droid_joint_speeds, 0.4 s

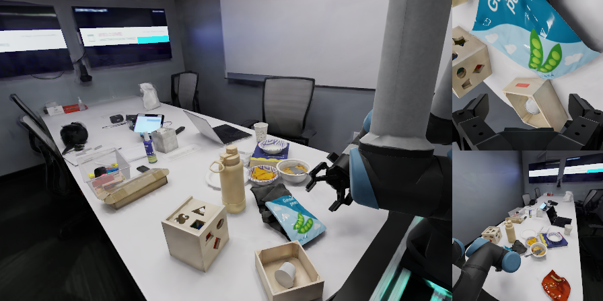R joints -245 -76 149 -121 -59 -25, 299 -27 132, 22 73 -64, -70 -33 -63, 85. Camera 28 535 589, 71 -56 -42, -65 -76 -9

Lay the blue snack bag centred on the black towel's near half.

[-0.03, -0.13, -0.07, 0.21, -0.02, -0.02, 0.01]
